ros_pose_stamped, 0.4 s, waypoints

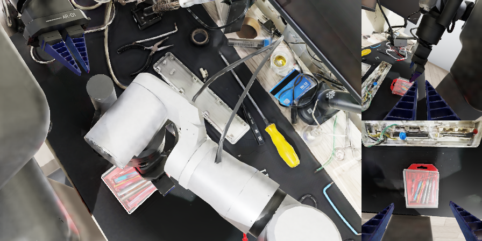R 188 -48 113, 0 0 -100, 12 -99 0, 102. L 193 136 224, 0 -100 0, -86 0 50, 16. Camera 176 -200 951, 14 21 -97, 82 -57 0
right_pose: {position: {x: 0.1879, y: -0.0479, z: 0.1133}, orientation: {x: -0.998, y: -0.060, z: 0.002, w: 0.002}}
right_gripper: {position: 0.1021}
left_pose: {position: {x: 0.1925, y: 0.1358, z: 0.2240}, orientation: {x: 0.612, y: -0.352, z: 0.353, w: 0.614}}
left_gripper: {position: 0.0163}

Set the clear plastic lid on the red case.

finished: true
